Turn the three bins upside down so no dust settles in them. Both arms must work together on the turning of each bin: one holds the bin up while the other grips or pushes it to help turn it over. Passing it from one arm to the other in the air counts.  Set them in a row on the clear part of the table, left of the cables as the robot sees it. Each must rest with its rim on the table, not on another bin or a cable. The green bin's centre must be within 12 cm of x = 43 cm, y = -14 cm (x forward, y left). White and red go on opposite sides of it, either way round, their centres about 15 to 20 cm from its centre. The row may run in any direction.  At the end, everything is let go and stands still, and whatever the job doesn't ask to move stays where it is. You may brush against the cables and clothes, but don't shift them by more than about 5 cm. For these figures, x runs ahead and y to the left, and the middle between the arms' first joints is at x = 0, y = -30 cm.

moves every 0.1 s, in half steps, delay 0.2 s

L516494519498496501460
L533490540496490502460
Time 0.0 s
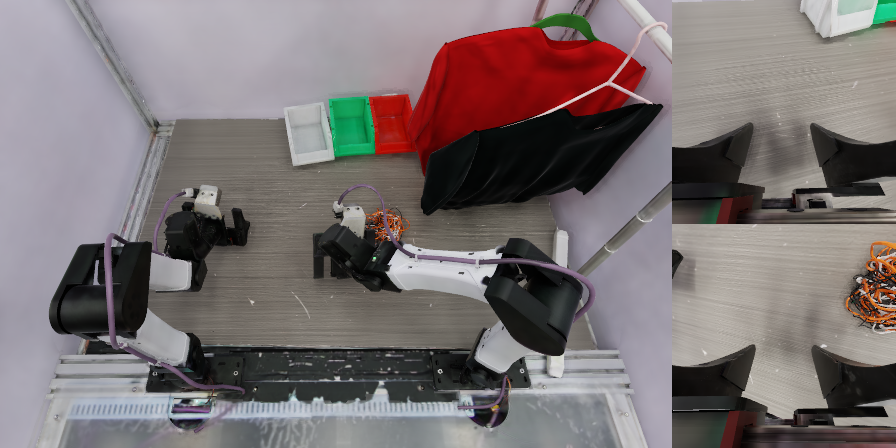C560 R496700344471575560596521519089 L428704376520539590598494480089

L549480561495486503468
L556470580496482502494
L547470579496476500500
L541478576493472499500
L539484572491470500500
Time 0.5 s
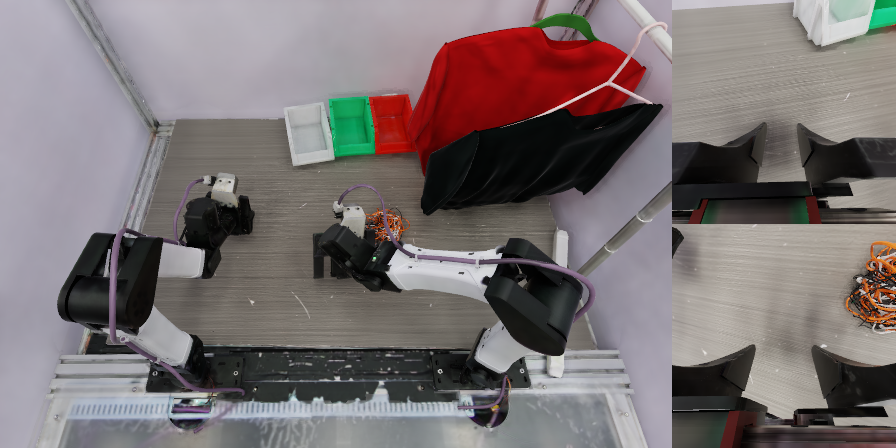C560 R496700344471575560596521519089 L438701385517542589598497483046

L541484571491470500500
L544480572491472500500
L544478572492472502500
L542480569492472502500
L544482568492472502500
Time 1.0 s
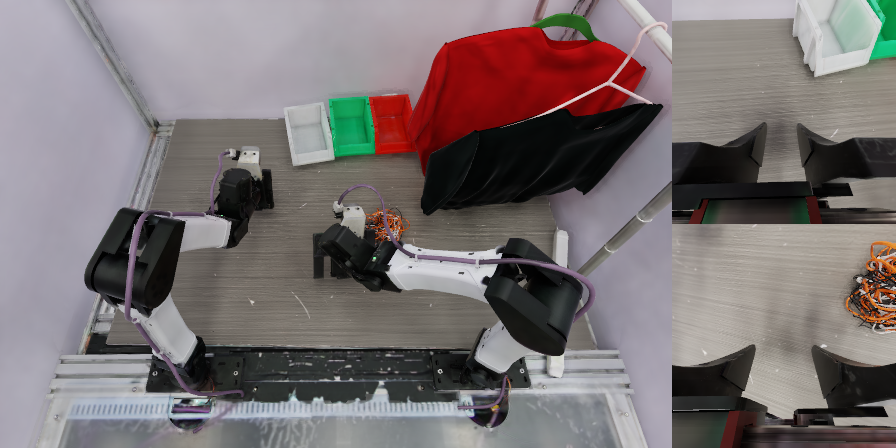C560 R496700344471575560596521519089 L449698400505546589600499495046

L544484563490472503500
L542484560492474502500
L526486541494478501500
L520490532494480501500
L516492528494482501500
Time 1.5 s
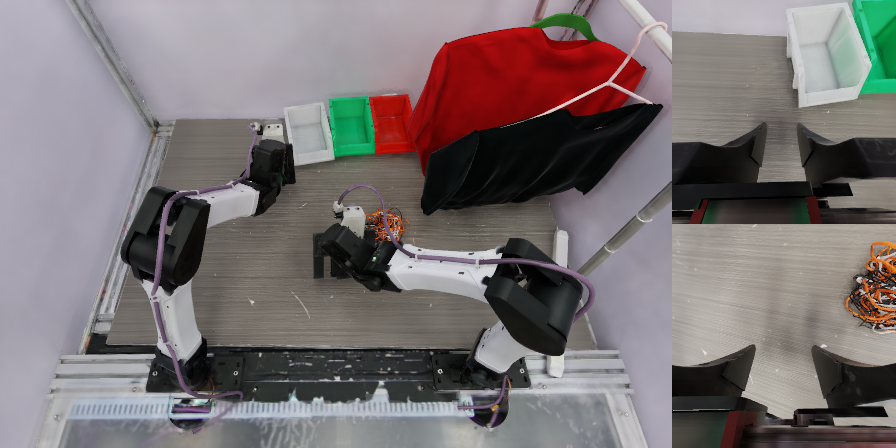C560 R496700344471575560596521519089 L459694413494549587600501506046

L520486532496484500500
L520486528497486499500
L517486521497488499500
L513488518498490501500
L513488518500490500500
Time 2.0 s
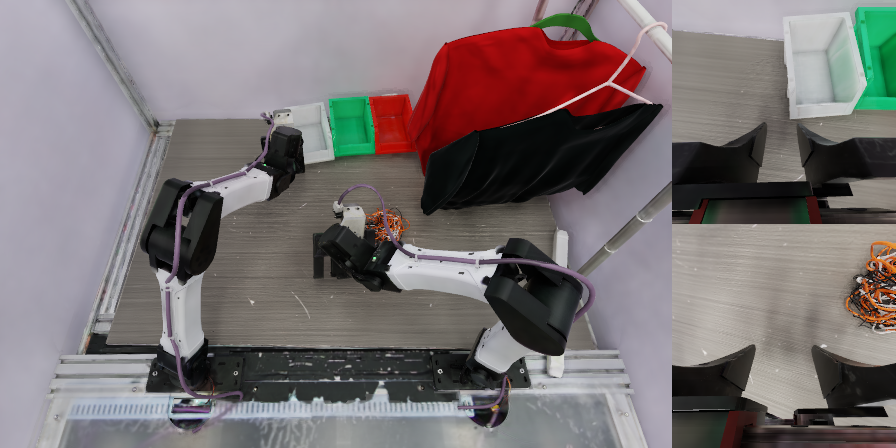C560 R496700344471575560596521519089 L463694418488552585599502513046

L513488518500490500500
L513486518502490499500
L513486518502492499500
L509486514502492499500
L507486510502494499500
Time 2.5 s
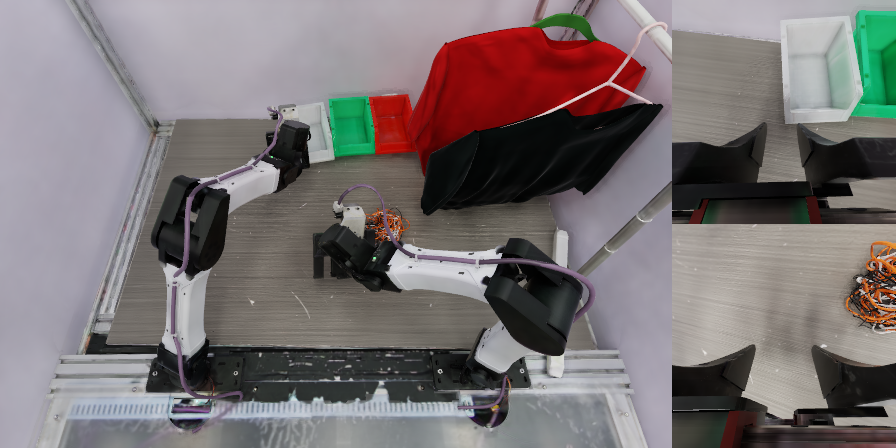C560 R496700344471575560596521519089 L465694420485553584599503516046

L503486507504494498500
L505486506504496498500
L505486506504496498500
L505486506504496498500
L505486506504496498500
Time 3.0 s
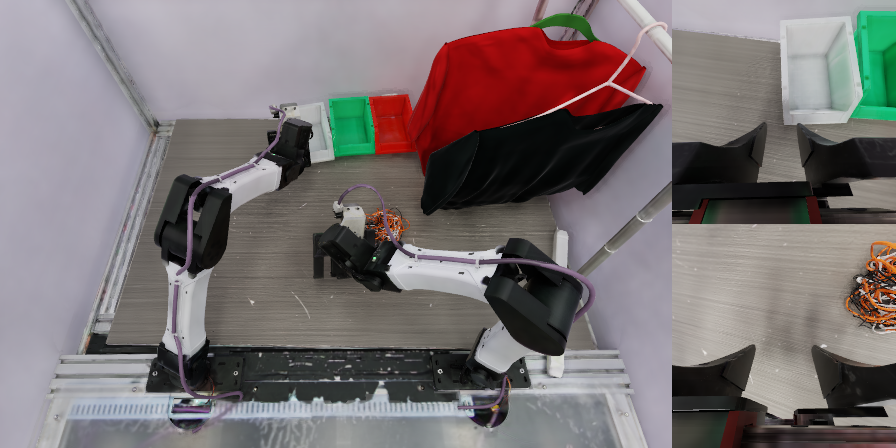C560 R496700344471575560596521519089 L465694421484553583599504516046

L503492505
hold
hold
hold
hold
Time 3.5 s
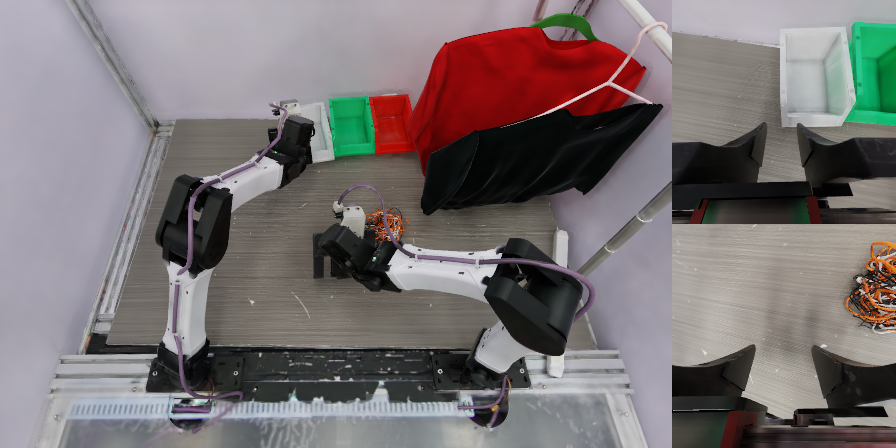C560 R496700344471575560596521519089 L465692422483552584598503518046

hold
hold
L496510524
L493524546500498500500
L491532555
L488540548
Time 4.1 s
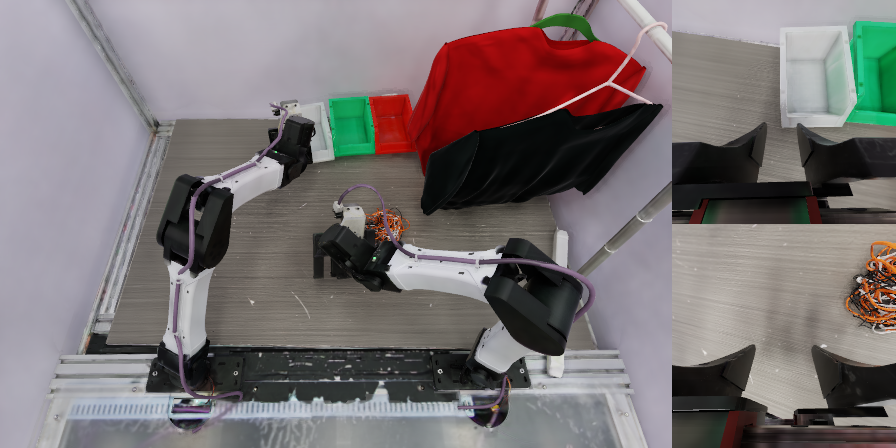C560 R496700344471575560596521519089 L467692424483551584598502518046

L481534534497500499491
L482520527499502498491
L488506521499504498460
L493502519502504499462
R495492504501504506460 L497500517502504499474
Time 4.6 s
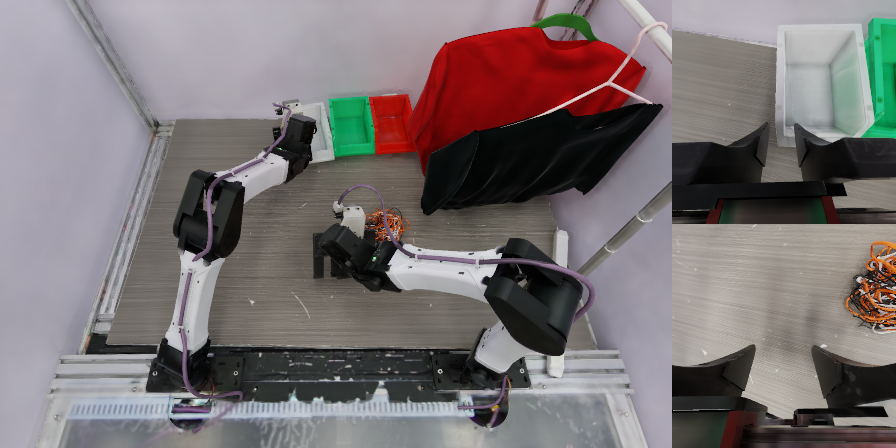C560 R496700344471575560596521519089 L465700430481553583598503521026

R494484510503506510460 L493508512498504501490
R486468518503514521460 L493506512500504500490
R480452527506518530487 L492508511498504501490
R474438537509524538491 L488486503501504502490
R470424543512526543500 L485466501
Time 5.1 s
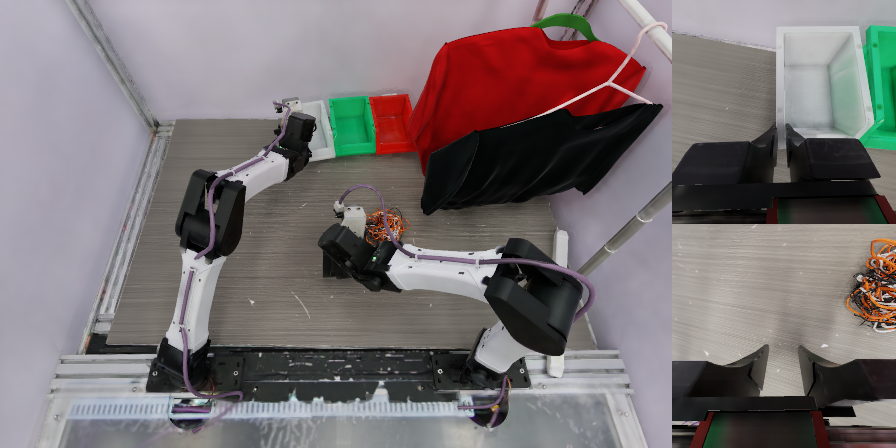C560 R496700345471574560596524516038 L466699432482552583598502520010

R471424541512524543500 L480436492505504502490
R473424540513524540500 L475408485508504503490
R475428541513522536500 L472382478510504502490
R482438536512518530500 L475382485513504500490
R480430541513522531500 L481380478516502483490
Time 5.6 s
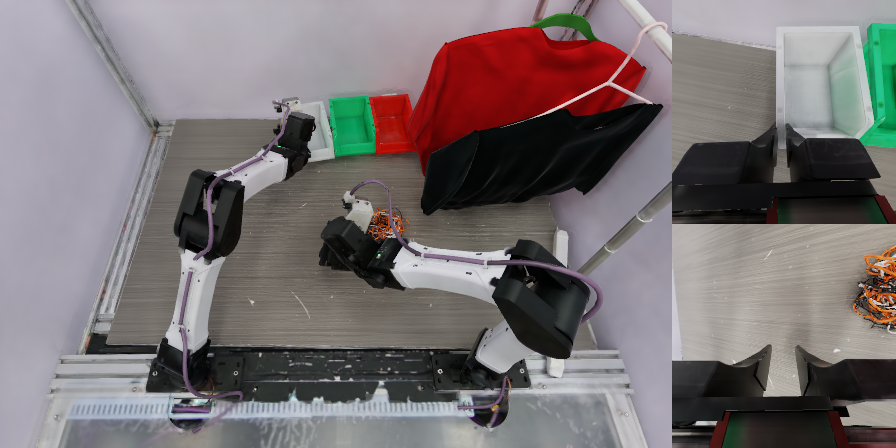C560 R492694349466567566591541505038 L464697430481553583598504520010

R478420546516526537500 L486392467518500469490
R473408551516528543500 L493422457514500455490
R470396557519530549500 L501434462517498443490
R468390558520532550500 L511440468520498435490
R467386560521532552500 L517446472521498432490
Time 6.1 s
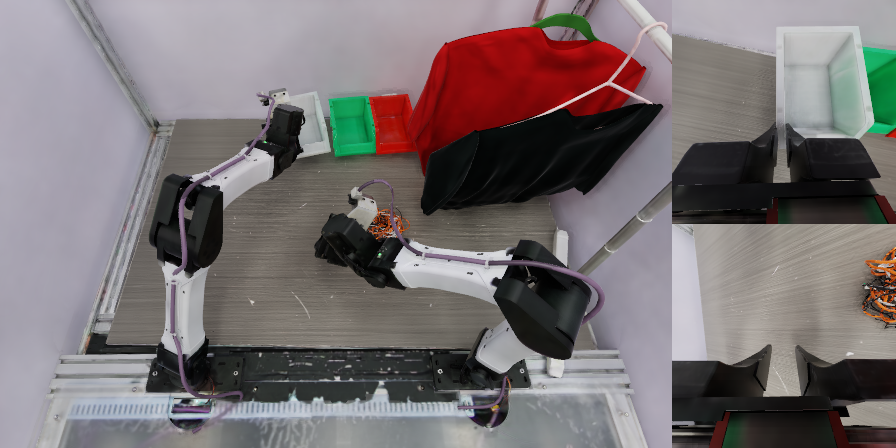C560 R489689352464562570585553497038 L462685423487553584597491521010

R469384559521532552500 L522442472522498430490
R470386557518532551500 L525434474525496428490
R471390556518532551500 L526428476527496427490
R471392556517532549500 L524426477529496426490
R472400553517532549500 L523426478529496426490
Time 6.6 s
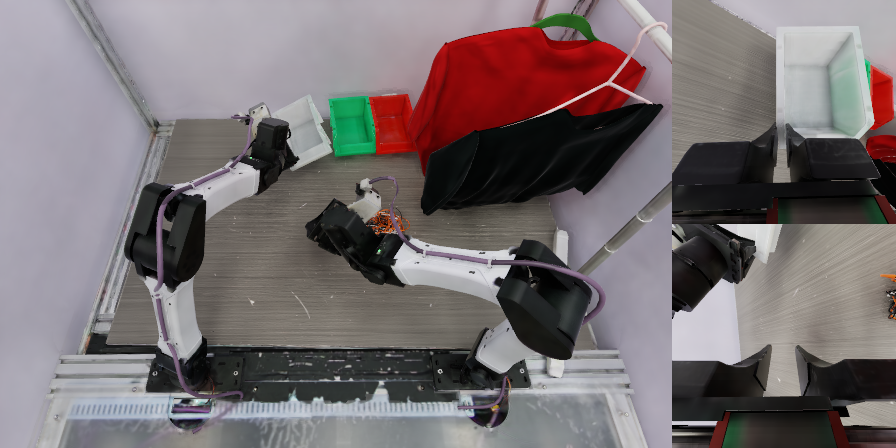C560 R484678359463549579569571488038 L464687414500554584588460526010

R473404551516532548500 L522426476527498427490
R475410550514532547500 L522426476528498429490
R477410549514532547500 L524424475530498428490
R473408546514530547500 L523422473530498428490
R474410543515530546500 L523420473530498428490
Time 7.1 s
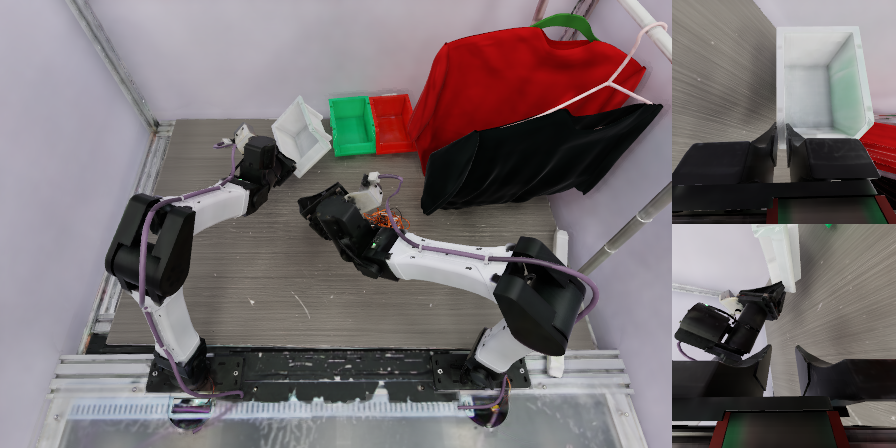C560 R481667367468536587549586482038 L467687407512548587566431529010

R473410540515530546500 L522418472530498428490
R474412537514530547500 L522416472530498428490
R474410539514530547500 L521414470530498428490
R479414539513528545500 L521414470531500430490
R485430529513522536500 L520414477530502443490
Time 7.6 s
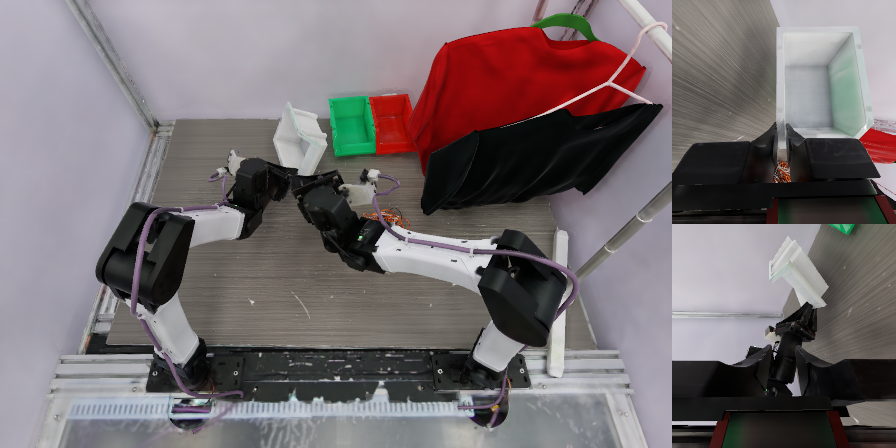C560 R476656374476526594526595481038 L469687401521539590537412530010

R488446530511516528500 L515414481528502453490
R490460529508512521500 L515418486527504460490
R487462533508508516500 L515428484524504466490
R491464533507508514500 L515438481522506472490
R494464529506506513500 L515444480520506477490
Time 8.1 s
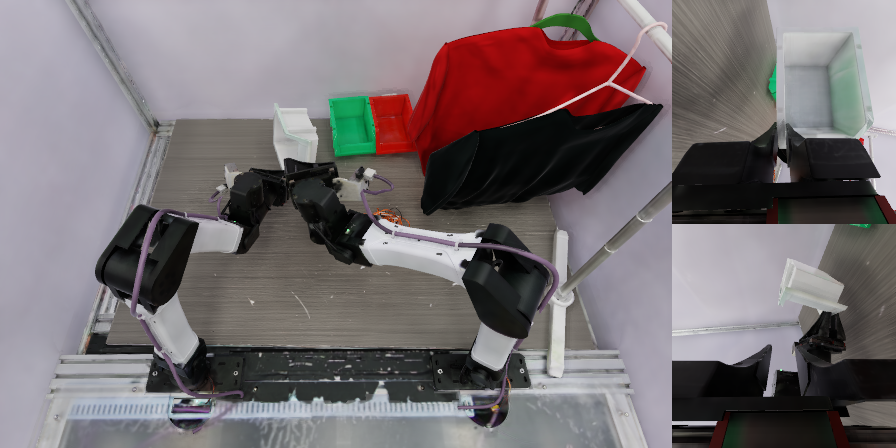C560 R473652379481520596512598482038 L470683398524528593513404525010

R497466530506506513500 L515448480519506480490
R500468533506506513500 L513454480517506481490
R498470532505506511500 L513456480517506481490
R497472526507506510500 L509458482516506483490
R496470520507504510500 L508462485516506488490
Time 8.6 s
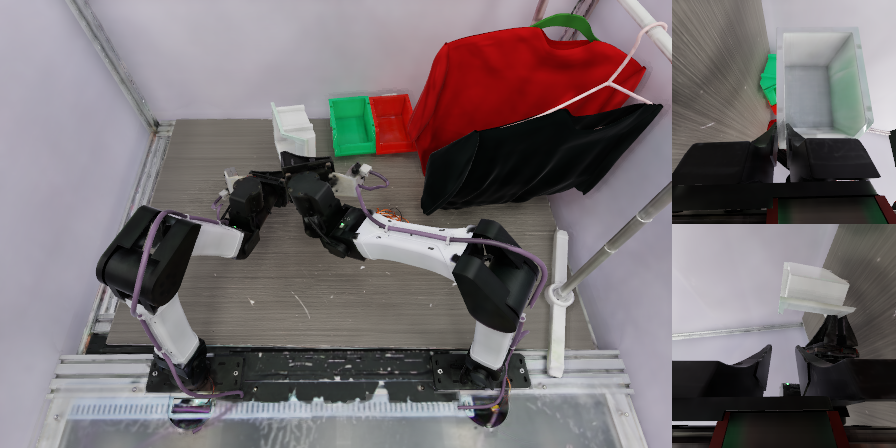C560 R472651382482519597509598482038 L471681397526523594504403523010

R498472514506504508500 L508466485514506491490
R500470513506502508500 L507468488513506494490
R502470513506502508500 L506472486513506494490
R502470513506504508500 L506472486513506494490
R501472511505502506500 L507472488511506495490
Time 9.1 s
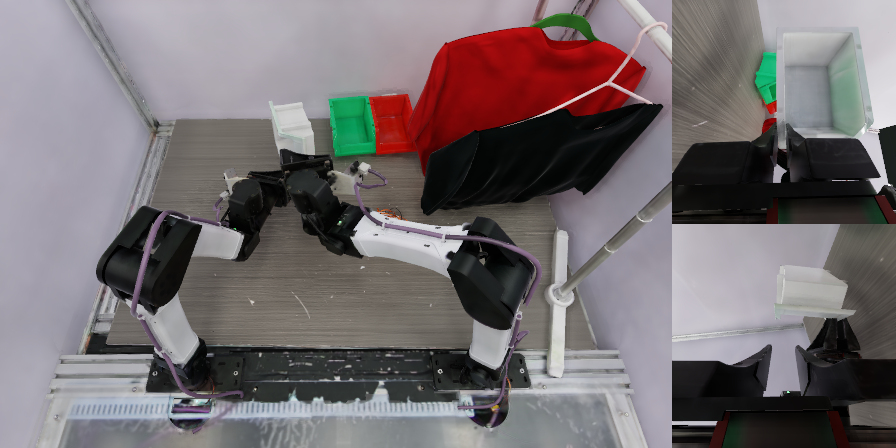C560 R472650383482518597508598483038 L471680397526520594501402521010

R499480507503502505500 L508470494511506495490
R502492504 L505472497510504497490
L504476498508502498490
R503506501 L499484498
R503506501 L499490498
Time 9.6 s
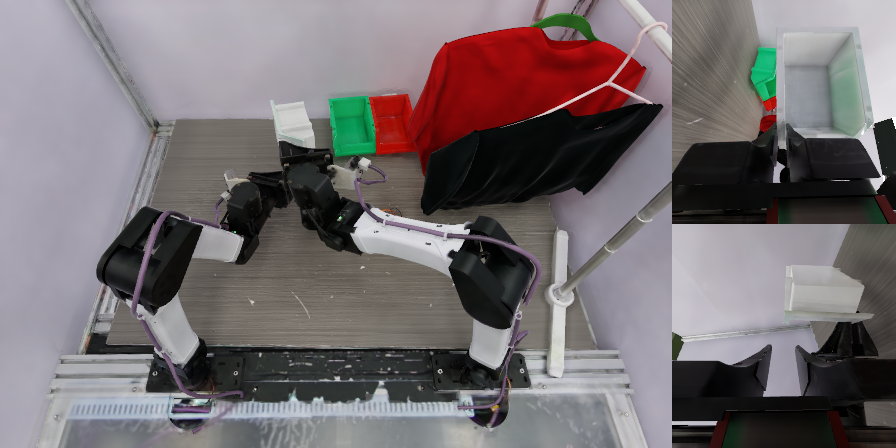C560 R471646385483515597504599485038 L472677395529516594499401517010

R502506499
R502506499 L500506500
R502506499 L500508500
R500506500 L498508501
R500506500 L498508501
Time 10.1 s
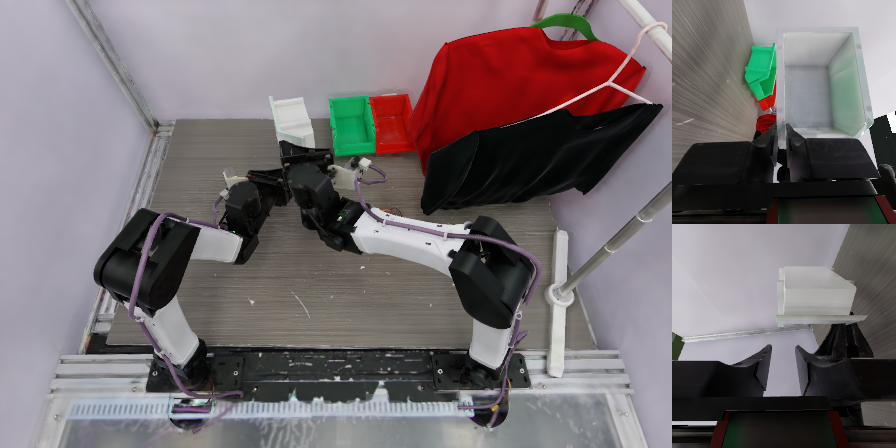C560 R472646385483515597504599485038 L472675395530514594498401515010

R500506500 L498508501
R500504500 L498508501
L498508501
L498508501
L498508501
L498508501
L498508501
L498506501
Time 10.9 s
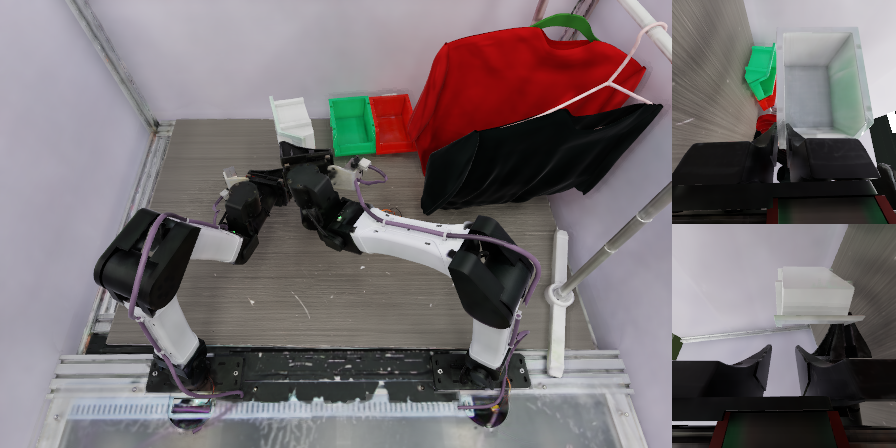C560 R472647385483516597504599485038 L472675395530514594498401515010

L500506500
R494498520503500501500 L500506500
R490496538 L500506500
R484494550504498503500 L500506500
R486488536504496503500 L500506500
R485486525504494503500 L500504500
R483484519504492503500
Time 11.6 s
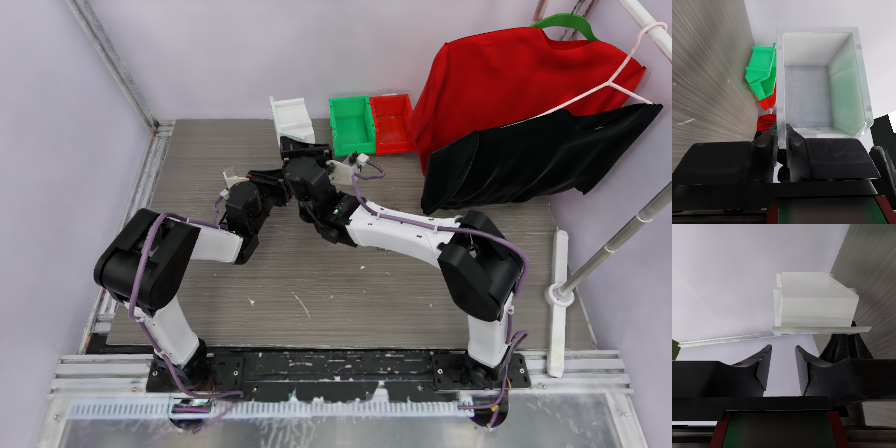C560 R471649392486516598504599484038 L472676395530514594499401515010

R481486520504492503500
R484492521503492501500
R485494519502494499500
R485492516502494499500
R485490514504494498500
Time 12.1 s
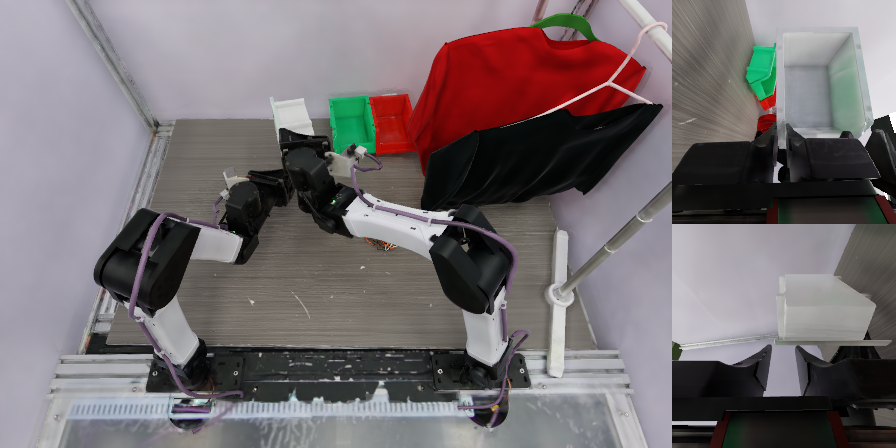C560 R470648396485516598502599485038 L472676395530514594499401515010

R486492513502494499500
R489494510502494499463
R489494505502494499463
R491494500502494499477
R493492499502494499492
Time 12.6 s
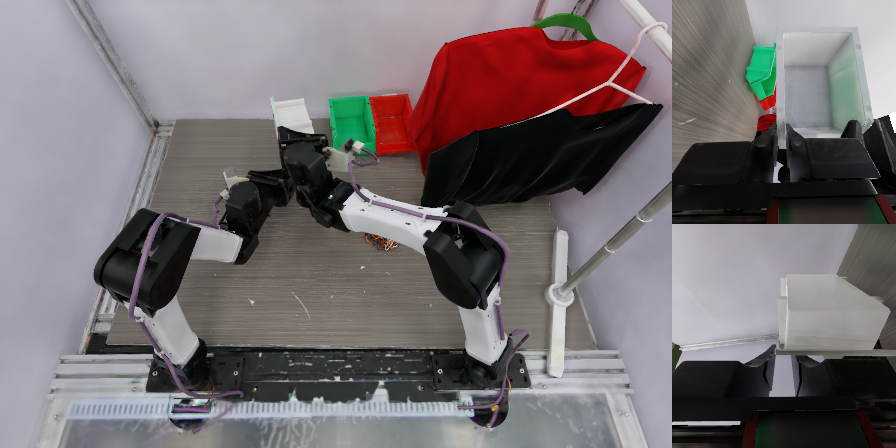C560 R469648399484515598502599485010 L472676395530515594499401516010

R493494499502494499492
R493494499502494499492
R493494499
R496494500
R496494500
R496494500
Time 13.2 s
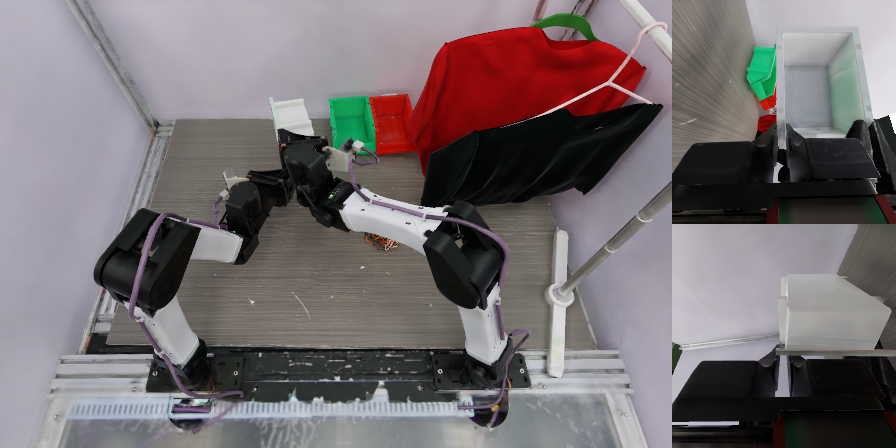C560 R469648399483515597502599485010 L472676395529515595499401516010

R497494499
R497494499
R497494499
R500494500
R500496500
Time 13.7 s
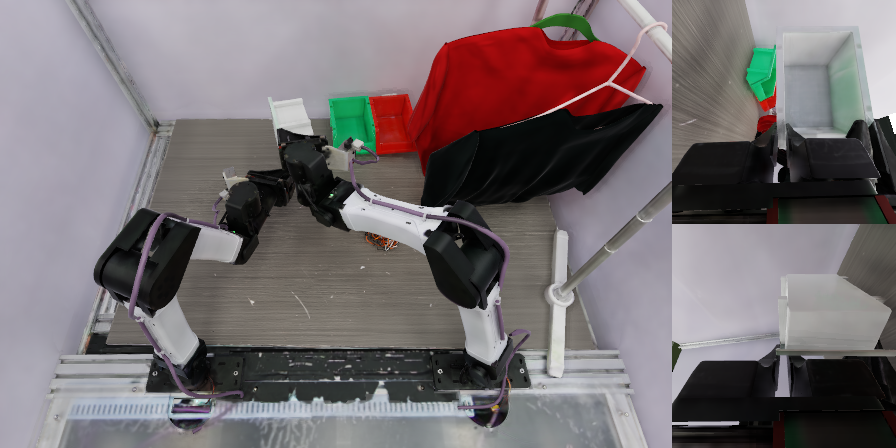C560 R468648399482515597502599485010 L472676395529514595499401515010

L504502498
L502502499
hold
hold
L504502498
L504502498
L504502498
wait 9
L501502497498502501527
L500502496498502501527
L499502494498500501524
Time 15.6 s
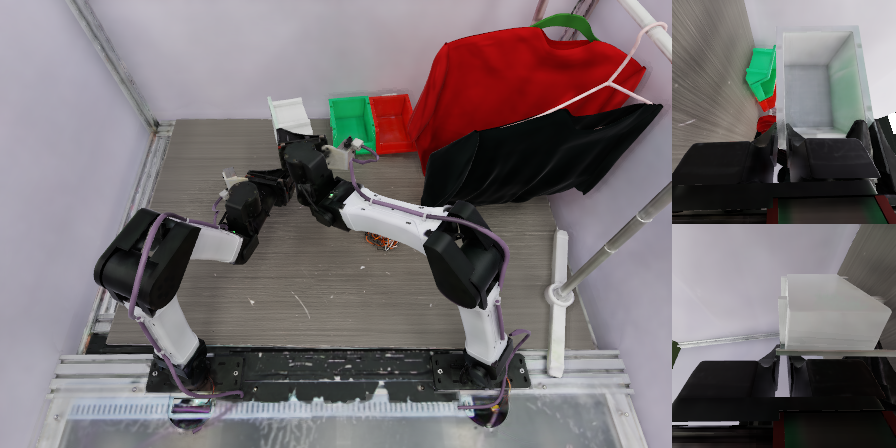C560 R468648399482515597503599486010 L472676395529514595499401515011

L490500498
L477494476500490500500
R502504499 L468488451500490500500
L454478429502490499500
L446464424504488498500
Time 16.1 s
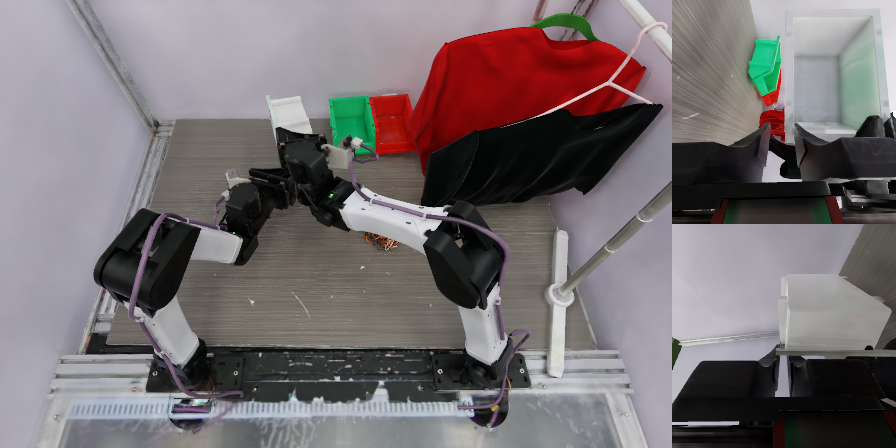C560 R468648399481514597504599486010 L473678391533517593500402518036

R503498501 L444462429504488498500
R503504496500502496491 L425460456503484501500
R504508494500502491491 L408466480500482504500
R505514491501502484491 L392474497496478506500
R504524485501502475491 L386484504493478508500
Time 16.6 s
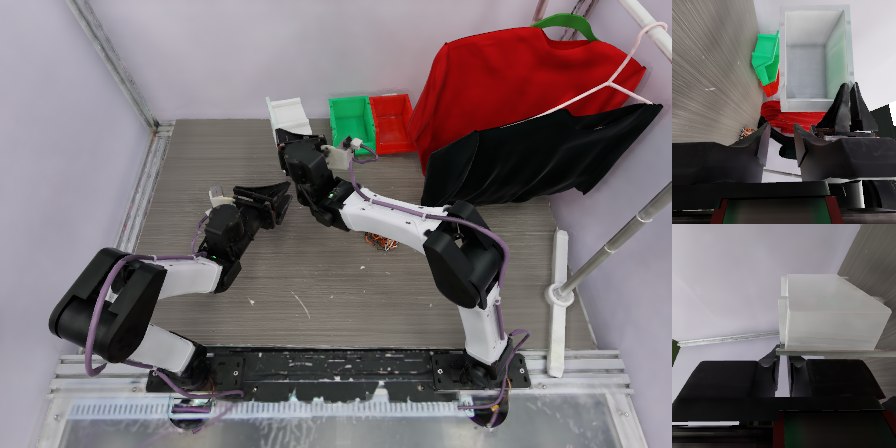C560 R468648399481514597503599486010 L465671378533515593500401516036

R505534478501502466491 L394492500491480509500
R507544472501502460491 L398494500489482510500
R506552466501502451491 L423496502492486506500
R501552457501500446491 L449496500494488505500
R502552453501500442491 L470492503497492504500
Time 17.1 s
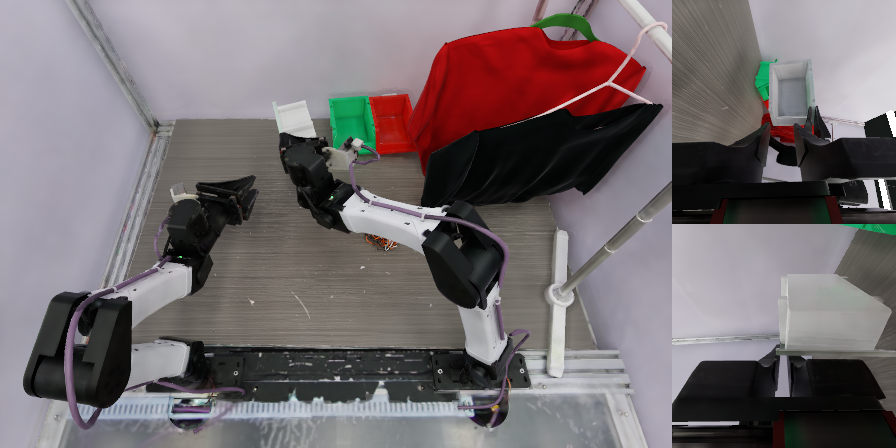C560 R470653398486516598518597486010 L446668378524520595502402520036

R504554454502500439491 L474484506501490502500
R510556455501502437491 L467474509505488502500
R512558456502502435491 L464468513507486501500
R512560456502502435491 L464466513507486501500
R512564456501502433491 L464464513508486503500
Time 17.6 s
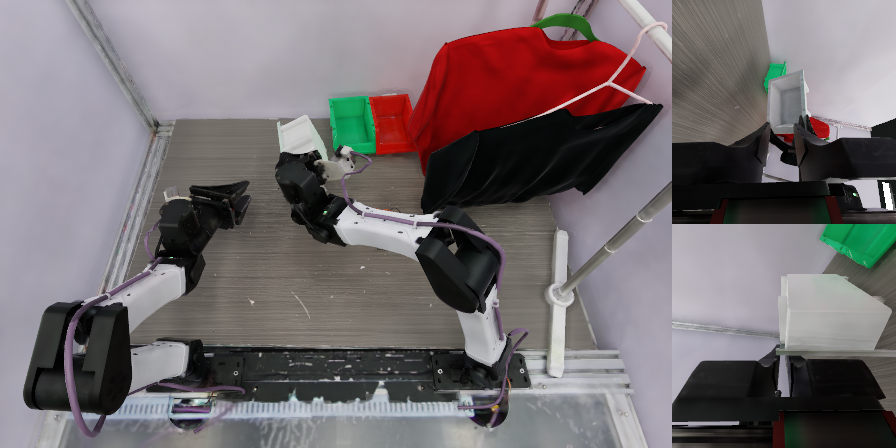C560 R470661391491519598546588488010 L444671377525525594504403525036

R512566456501502433491 L464462513510486502500
R510572457500502431491 L463462516510486502500
R513580458500504431491 L463462516510486502500
R513584458497504430491 L463464516510486502500
R517582456497504430491 L465462515510486502500
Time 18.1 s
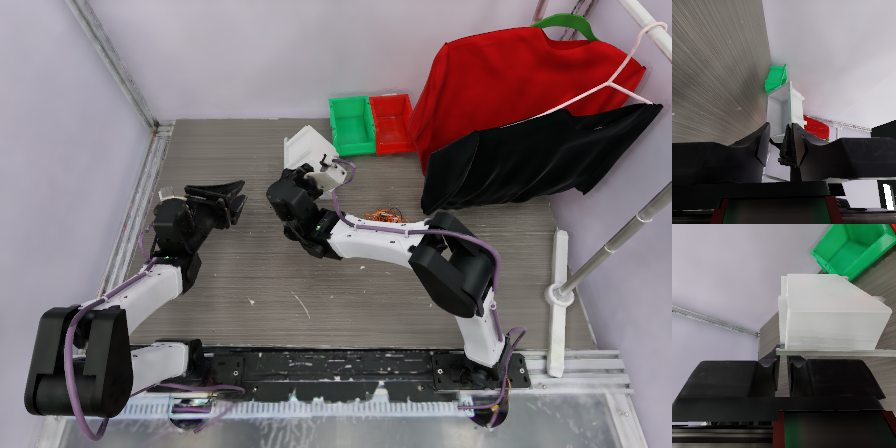C560 R471668385497518598571569489010 L442671377524526594504403525036

R517576456499504429491 L464462513508486503500
R519574456499504429491 L464462513508486503500
R519576456499504429491 L464462513510486502500
R521576456499504429491 L462464514508484503500
R523574456499504429491 L464466513507484501500
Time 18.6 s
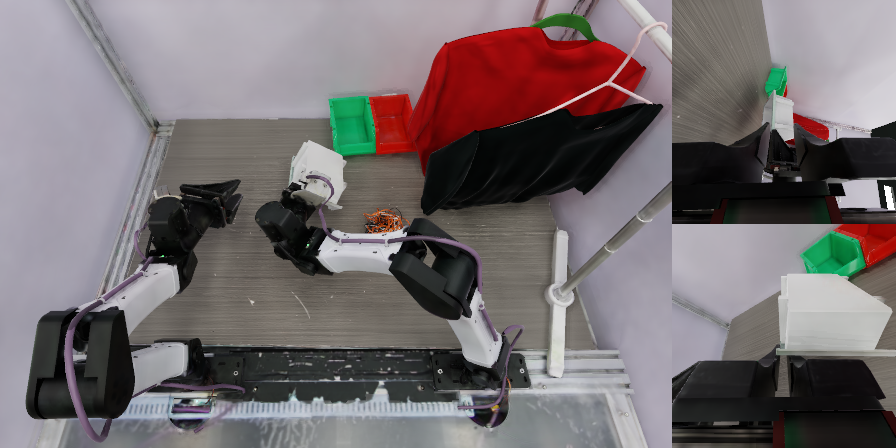C560 R471678379504517598590542489010 L439670377523526594505403526036

R523582456499504429491 L462464514508486503500
R523590456499504429491 L462462514510486502500
R520598464499504443491 L462462514510486502500
R520604473500504458491 L464464513508486503500
R519584480500504471491 L468464511508486503500
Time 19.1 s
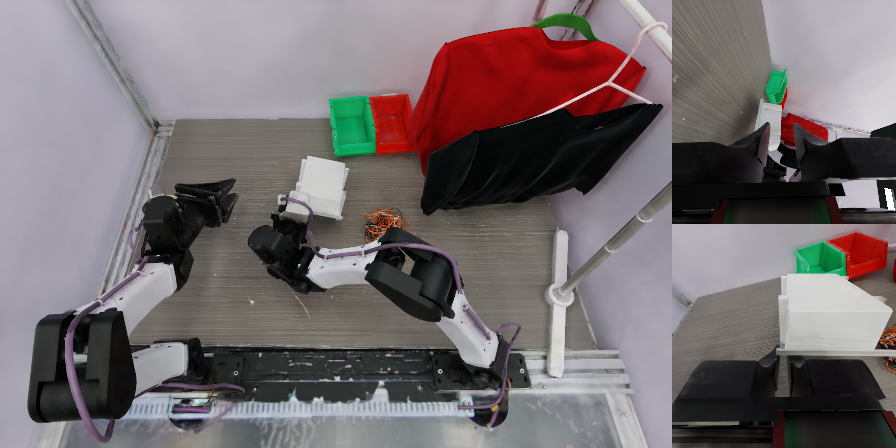C560 R472691374510514599599511489010 L437669377522527594505404526036

R517564485499504480491 L470462512510486502500
R513544485500502487507 L475464512510486502500
R510544484498500487500 L475466512510486502500
R512552483496500487500 L475466512510486502500
R511558481495498485500 L475466512510486502500
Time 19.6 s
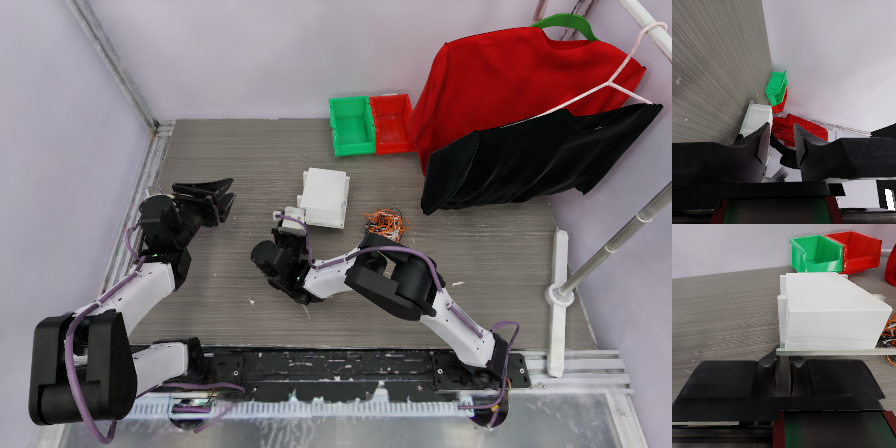C560 R473699374513511599599505487010 L436669377522527594505404527036

R511562481492498484500 L475470512508488503500
R509564482492498484500 L480478510505490502500
R508562480492496484514 L487492506503492501500
R507560481492496484509 L494502501
R506552480493494486512 L499506498
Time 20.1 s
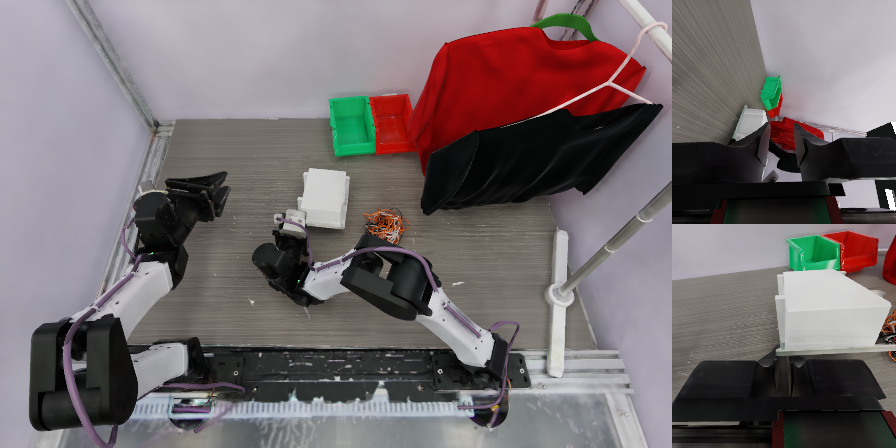C560 R474702373515510598599505485012 L433664379517523596505403522036

R502538477494494487500 L502506499
R500528462490494489500 L504506498
R499528447486494489500 L504506498
R497524430479494488500 L504506498
R500508422477496489500 L504506498
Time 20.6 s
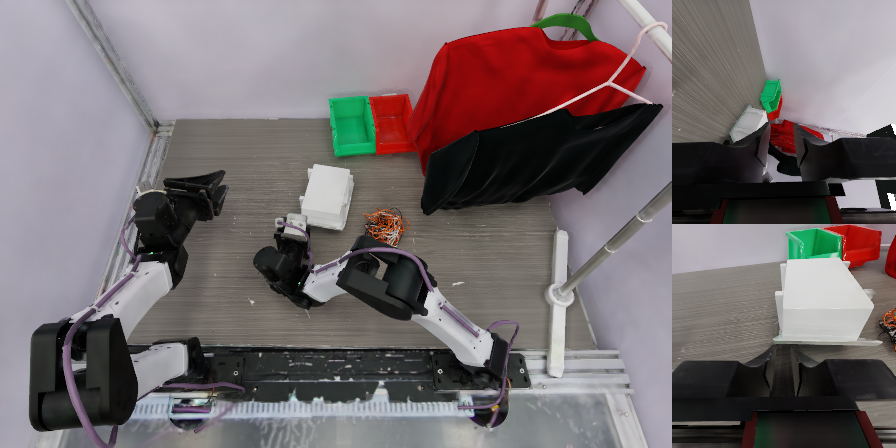C560 R474706372514512598599504486023 L432664379516523596505403522036

R502484426472496489500 L504506498
R504464434472496489500 L504504498
R511436453473498491522 L504504498
R515416466476500492522 L502504499
R520418473480498490516 L501504497
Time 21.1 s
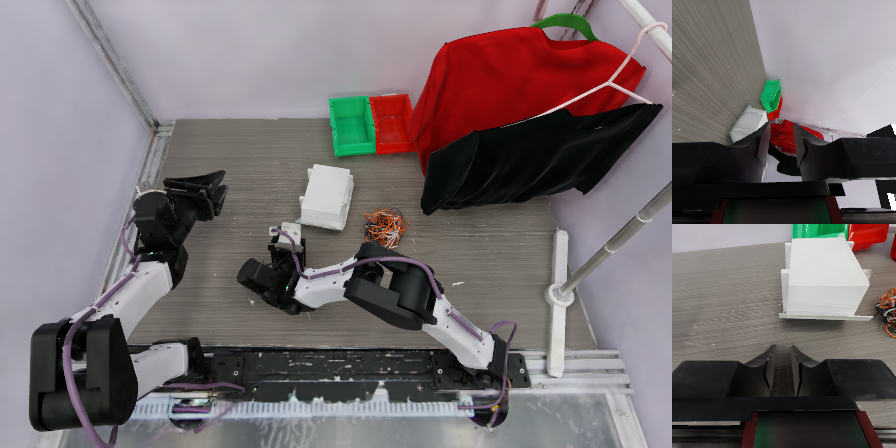C560 R471702362512523596599504487030 L432664379516523596505403522036

R523418478482498486500 L499504498
R527420482483498484500 L502504499
R525412488486498485500
R525434488489498486500
R537444509489496486500
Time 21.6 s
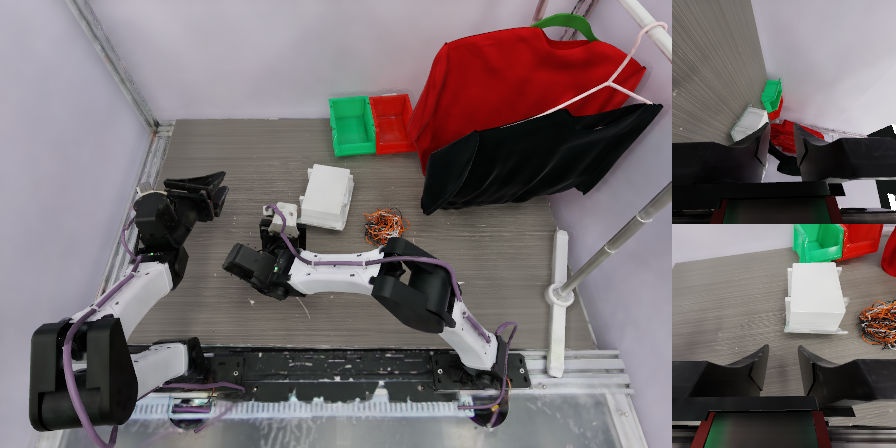C560 R469686361511531594599505487046 L432665379516523596505403523036

R550452534489492486500
R554454552489492486500
R559462567491488486500
R553478568492486488500
R548498568494482487500
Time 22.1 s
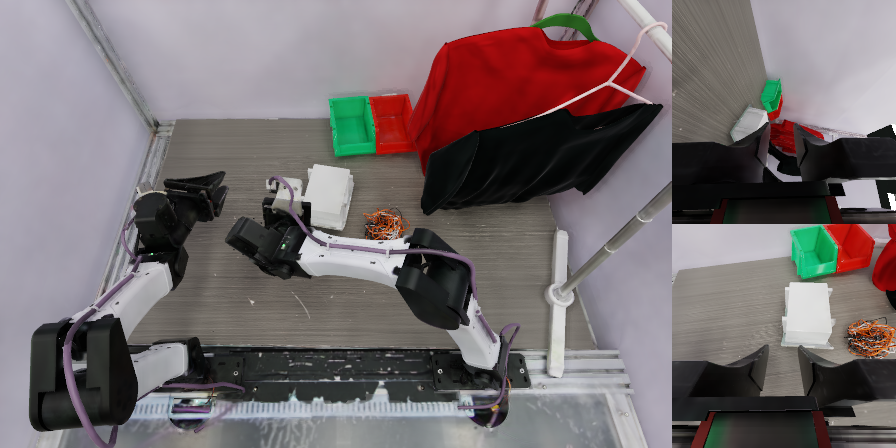C560 R475676369510534593599504487046 L432665379516523596505403522036

R530504543494482487500
R528500544495482489500
R526494550494480492500
R535490563495480494500
R532490547497484495500
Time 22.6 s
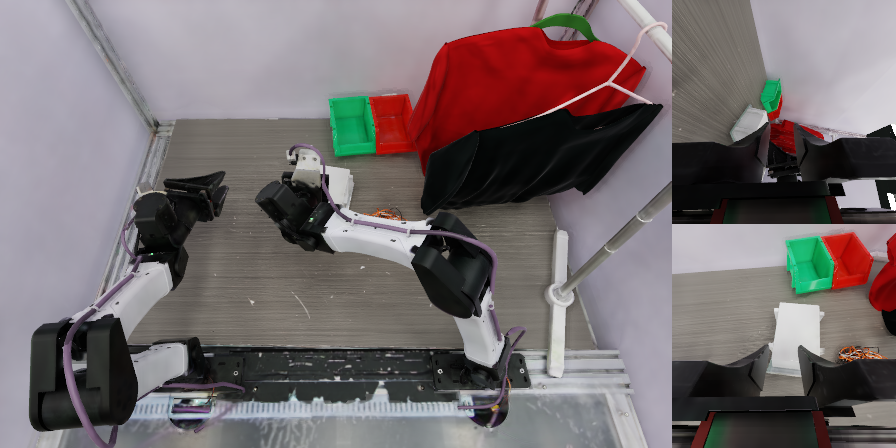C560 R482676382506537593600501494046 L432665379516523596505403522036

R534492548497484493500
R527494547495482494500
R530494557495480494500
R526494545496484495500
R525494552496484495500
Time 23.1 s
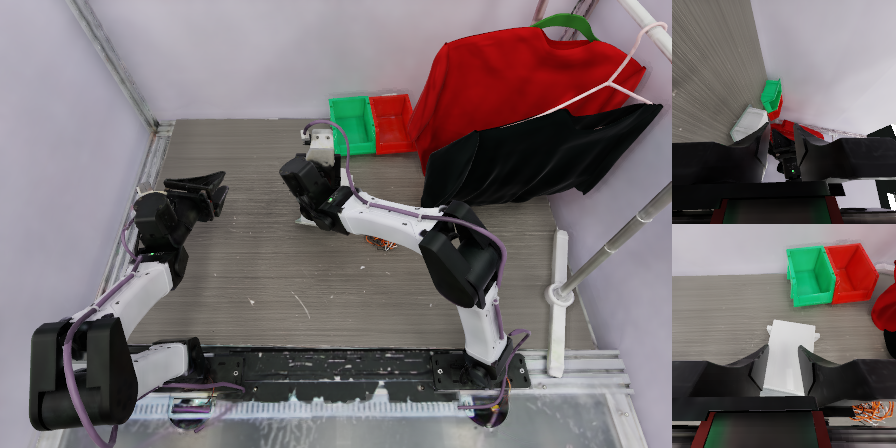C560 R490676397501538592600500499046 L432665379516523596505403523036

R517496554496482495500
R519498566496480497500
R510502553496482497500
R508526558495484494500
R498542561494484492500
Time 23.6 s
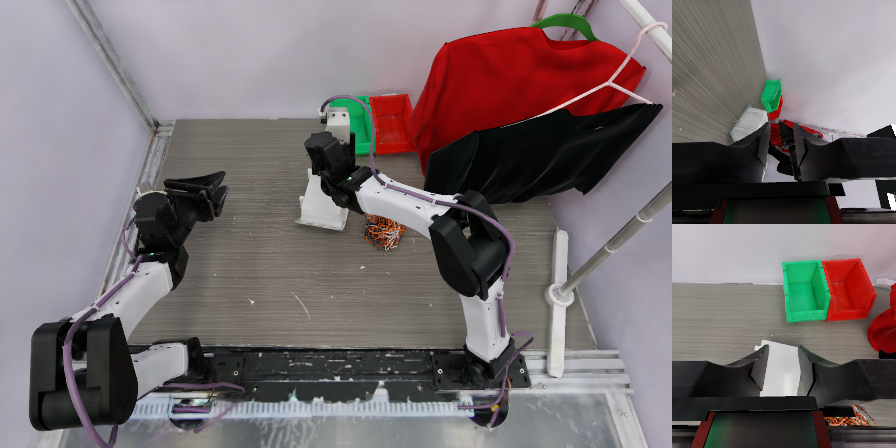C560 R497673408496538593600502503046 L432665379516523596505403523036

R493546568495484494500
R494540552495486494500
R497536544496490495500
R491528536496492497500
R483526533498492496500
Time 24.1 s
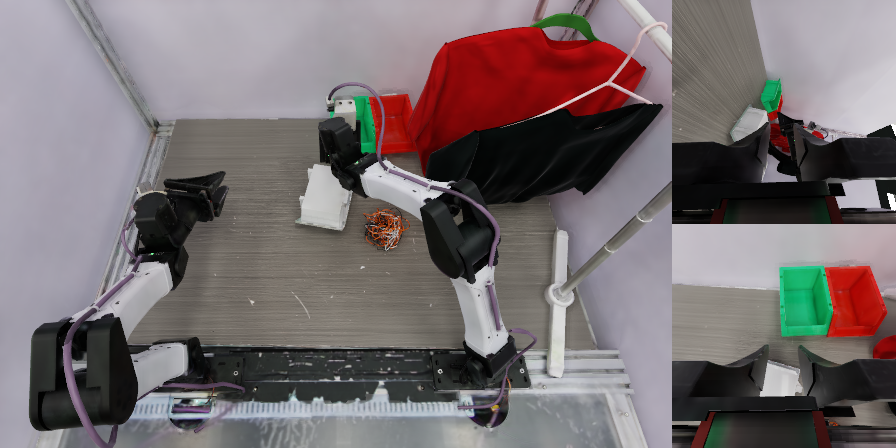C560 R499680420493540591600500507046 L432665379516523596505403523036

R484530528498492496500
R491532522496494495500
R493526519496494495500
R493522519496496497500
R494520516497496495500
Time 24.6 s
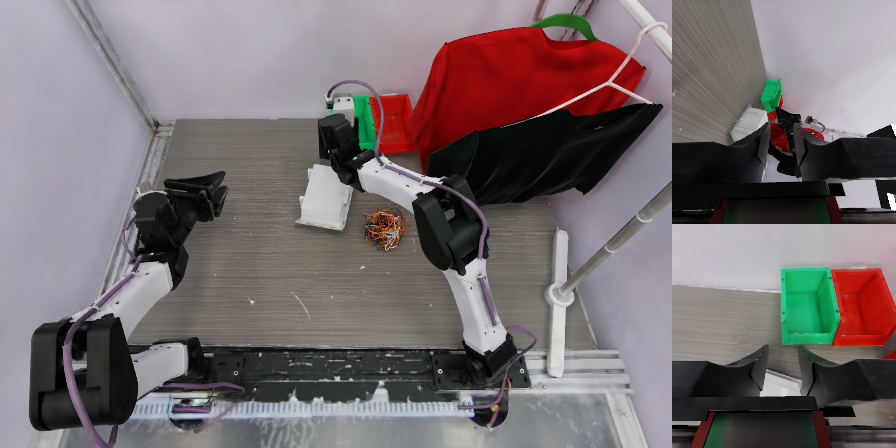C560 R497683425491539591600501509046 L432665379516523596505403523036

R495526513496496495500
R495528513495496494500
R497526508496496495500
R497522504496496495500
R497518499495494494500
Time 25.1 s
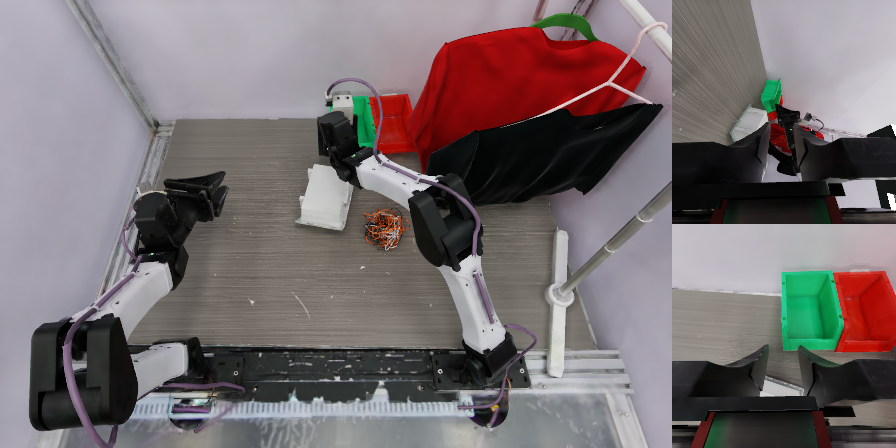C560 R497684429491539592600501509046 L432665379516523596505403523036

R497518499496494495500
R497518499496496495500
R497516499496496495500
R497516499496496495500
R499512498496498495500
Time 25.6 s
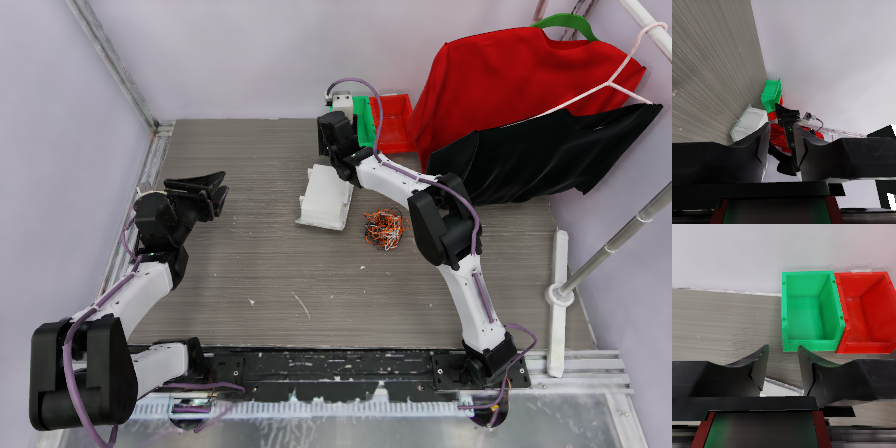C560 R496685429491539592600501510046 L432665379516523596505403523036

R501508497
R501504497
hold
hold
hold
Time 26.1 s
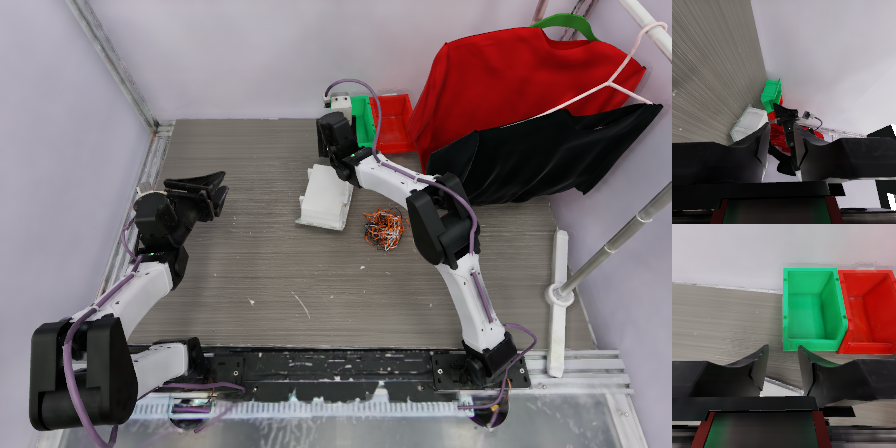C560 R496686429490541591599499511046 L432665379516523596505403523036

hold
hold
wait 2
R499514516
R497530530
R498542546
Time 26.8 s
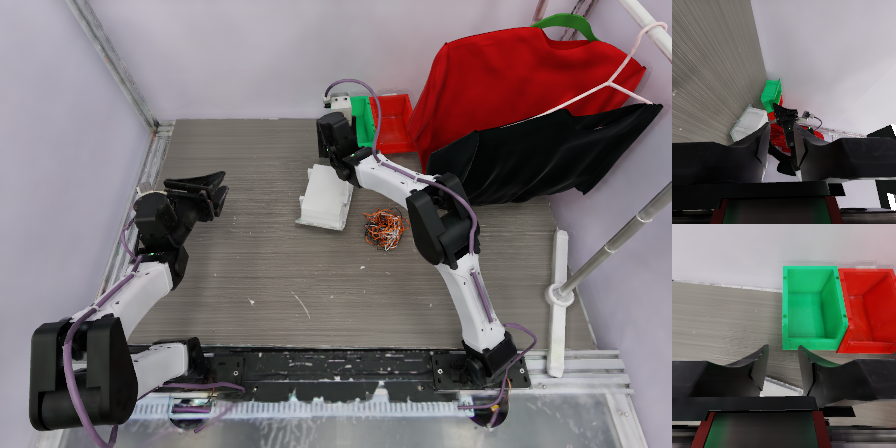C560 R496686429490541591599499511046 L432665379516523596505403523036

R500552551
R503542547
R499528540
R496516529500498500491
R495508522501498502491
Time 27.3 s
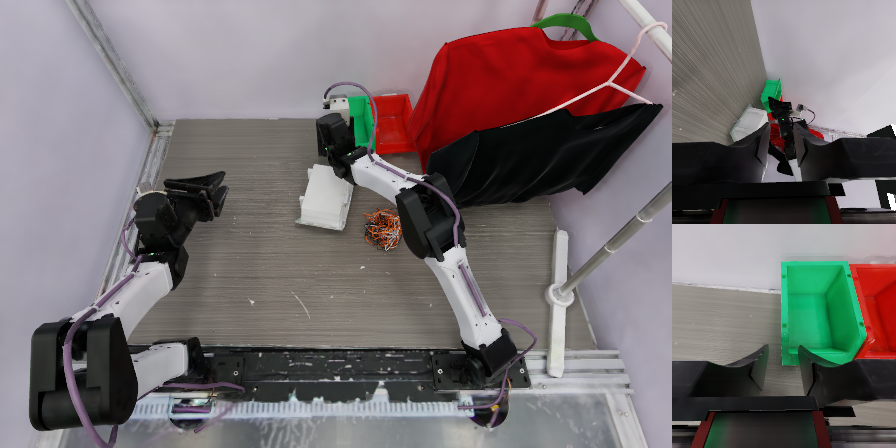C560 R496696438492541591600499509046 L432665379516523596505403523036

R496506515500498500460
R501510511500498500462
R502510508499498498475 L504500500
R502510508498498501491 L511500499
R502512508498498501491 L520500499500498500500
